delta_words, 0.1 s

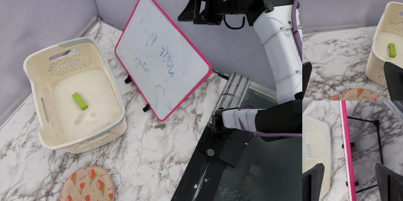R 121 439 471, -61 54 57, 78 50 37, 67. L -248 373 -81, -70 6 71, 71 -11 70, 92. Camera 754, 0 92 40, 100 -1 0

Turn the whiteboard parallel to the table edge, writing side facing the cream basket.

R left 3 down 2 away 5 tipaway 1 ccw 4 tipleft 3 open 1
